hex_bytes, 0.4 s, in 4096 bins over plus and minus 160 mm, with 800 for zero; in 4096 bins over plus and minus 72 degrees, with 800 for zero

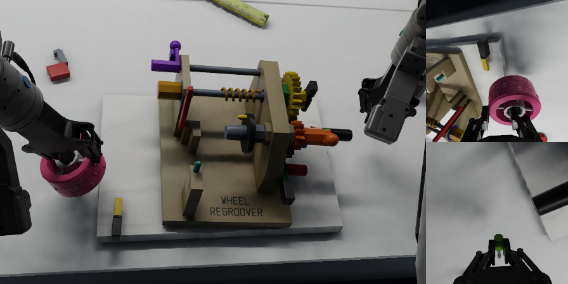R 393 685 563, 7 100 3, -92 6 38, 12. L -47 648 416, 44 87 20, -90 44 8, 31. Camera 750, 16 81 57, 98 -19 0

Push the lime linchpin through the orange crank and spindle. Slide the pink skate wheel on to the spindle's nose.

A0589452275BA4DA9AFFF63D31C6E8BCC7B86B3A2A
